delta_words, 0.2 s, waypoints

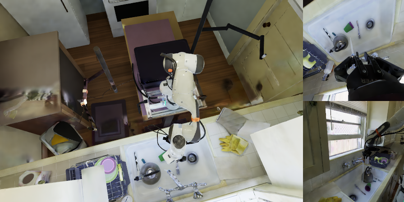R 159 1275 61, 4 97 -23, 98 -9 -18, 30. Camera 1552, 0 93 36, 100 0 0

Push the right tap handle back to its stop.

R left 30 down 20 near 60 ccw 1 tipleft 1 close 18
